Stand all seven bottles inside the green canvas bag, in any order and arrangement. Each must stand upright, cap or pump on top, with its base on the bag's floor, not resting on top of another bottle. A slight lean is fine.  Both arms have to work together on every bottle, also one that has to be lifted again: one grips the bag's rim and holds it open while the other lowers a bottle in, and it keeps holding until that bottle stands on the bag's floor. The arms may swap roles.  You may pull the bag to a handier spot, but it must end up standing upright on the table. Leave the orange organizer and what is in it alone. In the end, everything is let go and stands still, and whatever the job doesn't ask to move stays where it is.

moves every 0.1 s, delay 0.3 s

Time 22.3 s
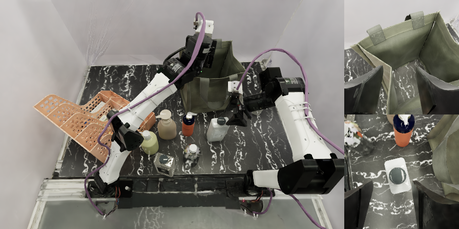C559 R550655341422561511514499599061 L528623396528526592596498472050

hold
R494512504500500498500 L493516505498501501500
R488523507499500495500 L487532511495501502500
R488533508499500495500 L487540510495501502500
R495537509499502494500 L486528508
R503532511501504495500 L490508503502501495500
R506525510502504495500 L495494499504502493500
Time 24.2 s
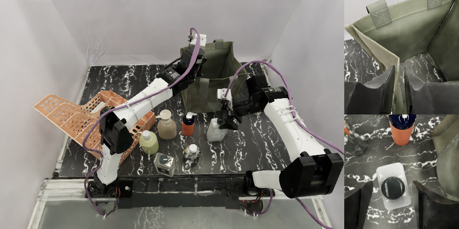C559 R546667343424565511514500599061 L524639399528531591596498471009

L501502499
L501502499
R499500499500500500460 L495502498500500498498
R499500499500500500460 L490502497500500496498
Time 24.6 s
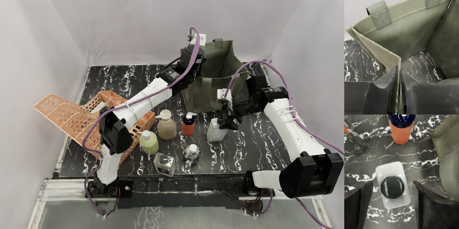C559 R546667343425565511514499599061 L524639399529530591596498471003

R496484501502499503460 L485502496501500494498
R494467503505499505467 L484503497501500494498
R496449501505502506467 L484504498501501493498
R497432500505506507467 L485504499501501493498
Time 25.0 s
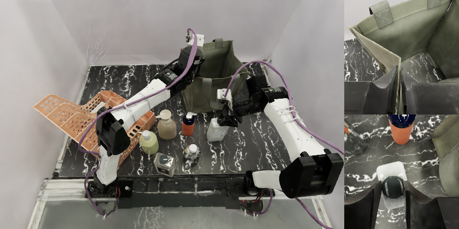C559 R546667343425565511514500599034 L522638398529529591596496471003

R499419499507512510490 L485505499501501493498
R501415495506518512490 L485506499501501493498
R503417491506522514490 L491506500500501496498
R503418489506523515490 L496505501
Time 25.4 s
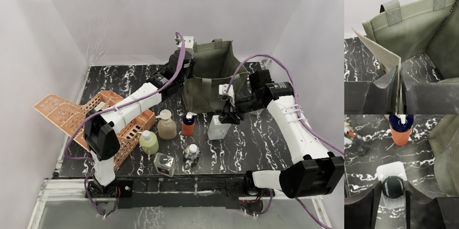C559 R546658343425565513517499599034 L516638397531525592595489471003

R503422491507524515490 L501505502
R504425495507525514490 L502505502
R504427499509525513490 L502505502
R505427502511526513490 L502505502
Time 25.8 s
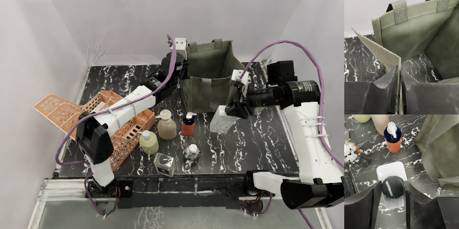C559 R549639341425559532537498593034 L513638396532523592594485471003

R506426505514526512490 L502505502
R506424507516527512490 L502505502
R505421511519527511490 L502505502
R505420513520527511490 L502505502
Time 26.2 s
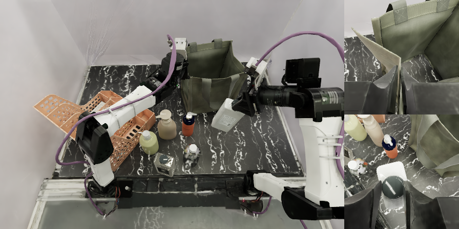C559 R551625338432554549560502580034 L513638396532523592594485471003

R506420517522529511490 L502505502
R509420521523530511490 L502504502
R510423528522532510490 L502504501
R512424533522533511490 L502504501
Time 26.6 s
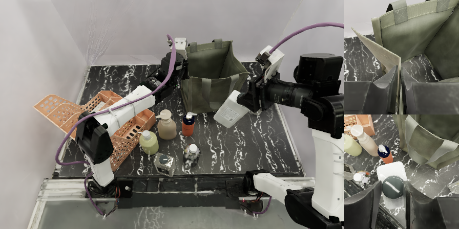C559 R553613336443550566577503564034 L513638396533523592594484470003

R513428537523535510490 L502504501
R515433539523536510490 L501504501
R516436541523537510490 L501504501
R516437544524537510490 L501504501
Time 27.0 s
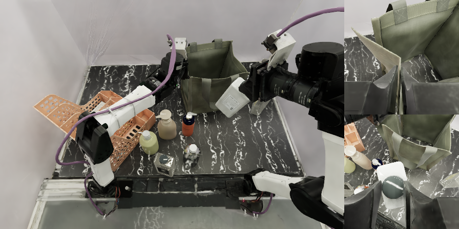C559 R552602340459545579588500547034 L513638396533523592594484470003

R516440541524534510490 L501504501
R516443535524530510490 L500504500
R515446523523522511490 L500504500
R515447514522516512490 L500504500
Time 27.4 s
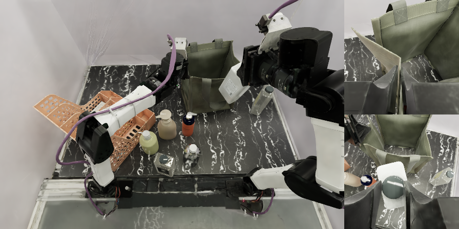C559 R552597350481541589597493523034 L513638396533522592594484470003

R513448508521512513490 L500504500
R510448506521509513490 L500504500
R508452506520508512490 L500504500
R507456507519507511490 L499504500
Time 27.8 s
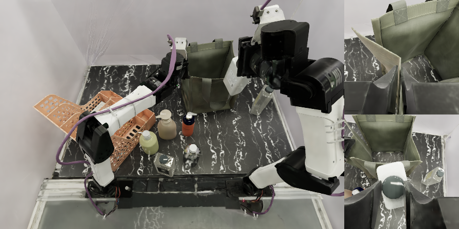C559 R553595355496539592599490509034 L513638396533522592594484470003

R506458507518507511490 L499504500
R503460507517505511490 L499504500
R501464506515503510490 L500504500
R498473506512502508490 L500503500
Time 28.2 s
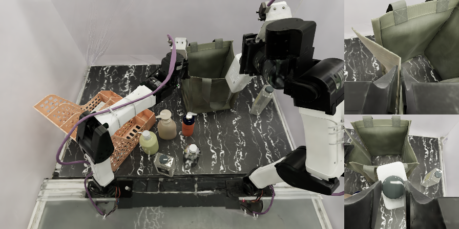C559 R555592355499535594600491505034 L513638397533522592594484470003

R496481505509500506490 L499504499
R495487504506499504490 L499503499
R495491503504498503490 L499503499
R495496503502498502490 L499504499
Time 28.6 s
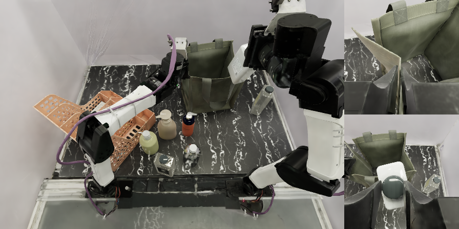C559 R557586356502526597600496499034 L513638397533522592594484470003

R495499502 L499503499
R496502501 L499503499
R496503501 L499503499
R497504501 L499503499
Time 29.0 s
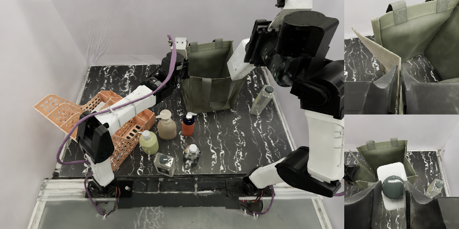C559 R556582357501521598600500499034 L513638397533522592594484470003

R497503500 L499503499
R497503500 L499503499
R498503500 L499503499
R498503500 L499503499
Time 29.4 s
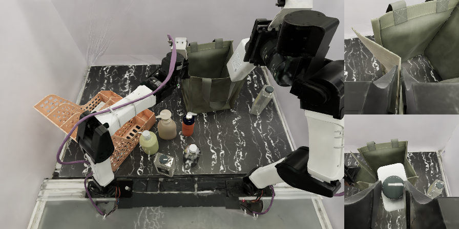C559 R556582357501520598600500499034 L513638397533522592594484470003

R499503500 L499503499
L499503499
L499503499
L499503499
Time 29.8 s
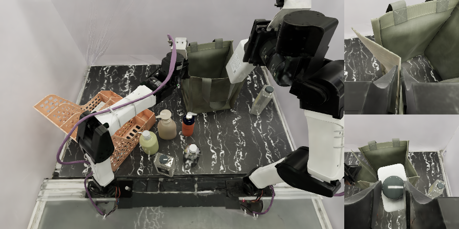C559 R555582357500521598600500500034 L513639397533522592594484470003

L499503499
L499503499
R498502513 L499503499
R495504526501501500490 L499503499
R491506545501502500490 L499503499
R487508562502503499490 L499503499
R484512571501503499490 L499503499
R483514572501502500490 L499503499
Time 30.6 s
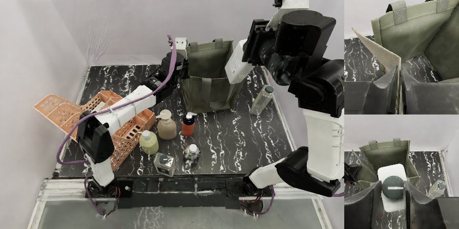C559 R555583358499521598600501501034 L513639397533522592594484470003

R488519565499503501490 L499503499
R493521558499504502490 L499503499
R498522552499505503490 L499503499
R500523548499505504490 L499503499
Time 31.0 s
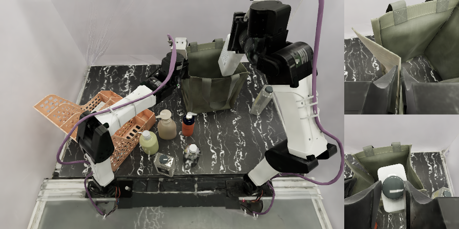C559 R550592379504527596600498496034 L513639397533522592594484470003

R501527548498505504490 L499502499
R501532549497505504490 L499503499
R501538547495505504490 L499502499
R502540544494505505490 L500502499
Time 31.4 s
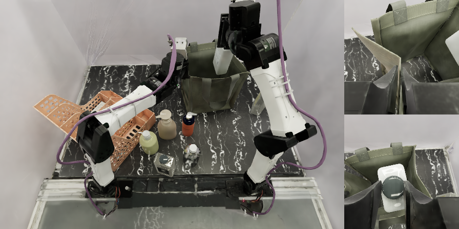C559 R548604395508534594600496493034 L513639397533522592594484470003

R505540536493504505490 L500502499
R507540531492503506490 L500502499
R508543525491502505490
R508546523490502505490
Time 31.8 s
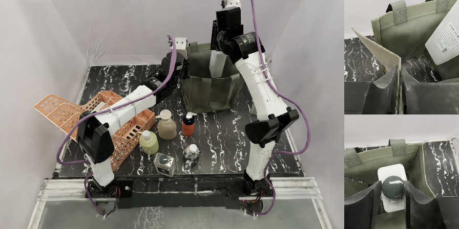C559 R547622410512544589599496489034 L513639397533522592594484470003

R506546518492502504490
R505547514493501504490 L500502499
R506542510495501502490 L500502499
R508531508497501502490 L500502499
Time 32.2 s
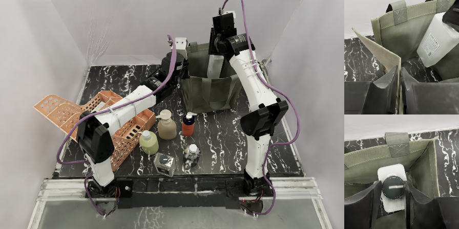C559 R549637417512554584599498488034 L513639397533522592594484470003

R515515509501502500490 L500502499
R521504511503502499490 L500502499
R527500511504502497490 L500502499
R531498510503501495490 L500502499
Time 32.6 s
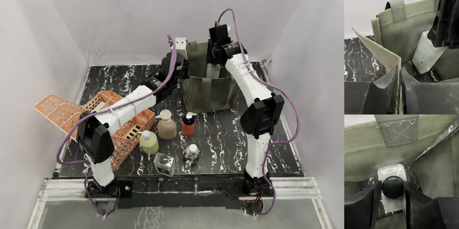C559 R549654420511561578599497488034 L513639397533522592594484470003

R530502509503501494490 L500502499
R526504508502500494490 L500502499
R518509507502500496490 L500502499
R512511506502499497490
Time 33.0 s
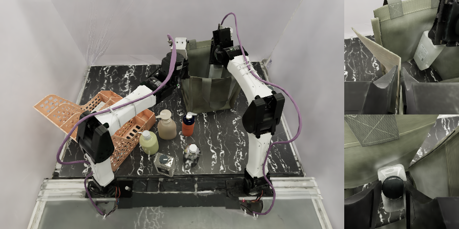C559 R554658424513560579599497486034 L513639397533522592594484470003

R511513505502499500490
R512514504501499502490
R512507502
R511507499
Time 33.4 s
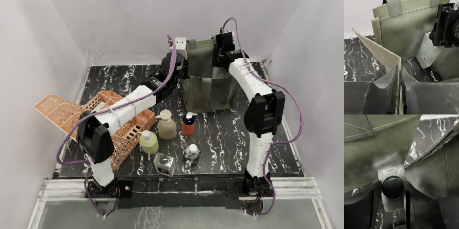C559 R558664426515559579599494486034 L513639397533522592594484470003

R508507497497500500514
R508507495497500499513
R507507494496500499512
R506511491494500498500
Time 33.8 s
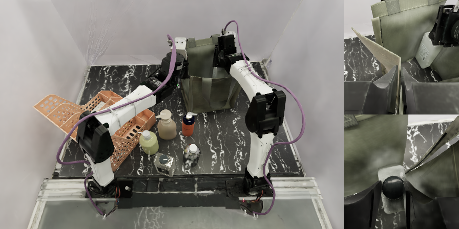C559 R559665428513556582599497487034 L513639397532522592594484471003

R505513489492500498500
R503514489492500498500
R503513489493500498500
R502500490494500498500
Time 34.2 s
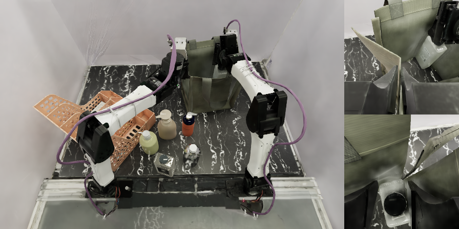C559 R560663430512553584599499486046 L513639397532522592594484471003

R501486492495500498500
R495469490498501500500
R488454489503502501500
R479452475504502503500
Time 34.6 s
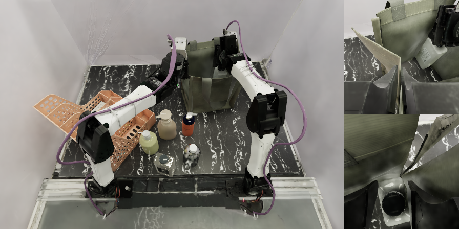C559 R561666428513557581599496487046 L513639397532522592594484471003

R472451461504502503500
R476447445503499503500
R485445437503497503500
R497454433500496502508
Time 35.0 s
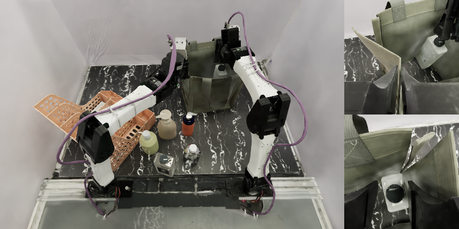C559 R559655424512556582599497487046 L513639397533522592594484470003

R501462434498495501508
R500476433496494501514
R499486430494494500509
R486501428493489499506
